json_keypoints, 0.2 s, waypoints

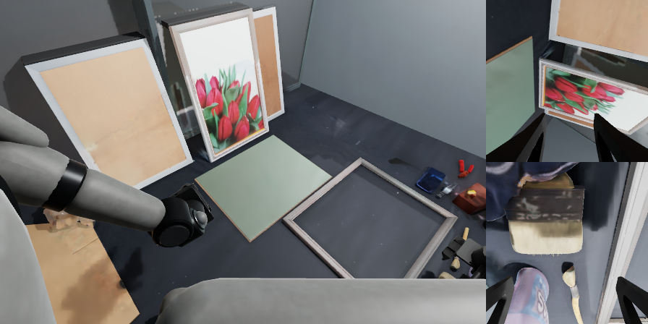R 307 -545 75, 11 -13 -98, 80 61 1, 89. L 446 199 237, 88 24 -42, 28 45 85, 42. Base. Camera 64 60 751, 69 0 -72, 0 -100 0
{"right": {"points": [293.9, -529.4, 193.0, 263.9, -578.3, 74.3, 350.7, -512.2, 75.2]}, "left": {"points": [340.7, 169.5, 286.7, 454.4, 212.5, 262.8, 437.1, 185.1, 210.5]}, "base": [0.0, 0.0, 0.000]}

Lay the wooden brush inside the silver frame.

{"right": {"points": [279.9, -537.4, 187.0, 249.6, -586.6, 68.3, 337.1, -520.0, 69.2]}, "left": {"points": [340.5, 170.0, 288.0, 454.1, 213.0, 263.5, 436.5, 185.5, 211.2]}, "base": [0.0, 0.2, 0.000]}
